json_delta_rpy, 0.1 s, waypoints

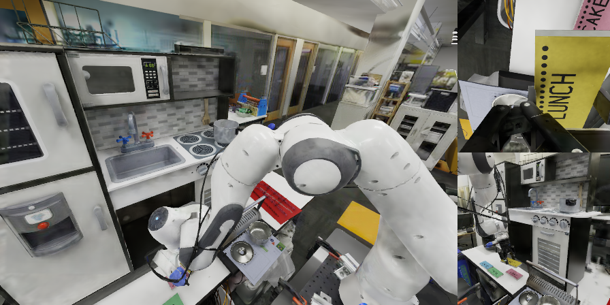R 484 299 166, 4 -38 -92, 98 21 -4, 64. Camera 79 524 907, 66 -58 -48, -63 -77 6

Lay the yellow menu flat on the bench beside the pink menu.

{"arm": {"position": {"x": -0.8, "y": 11.3, "z": -67.8}, "rotation": {"roll": -0.7, "pitch": -1.8, "yaw": -7.3}, "grip": 0.28}}
